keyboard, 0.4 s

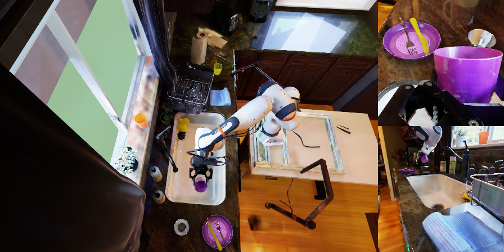R 70 1257 261, -4 50 -87, -100 -5 2, 70. Camera 1428, 0 89 47, 100 0 0

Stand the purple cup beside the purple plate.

> a7 f29 s91 k21 q2 l1 x40
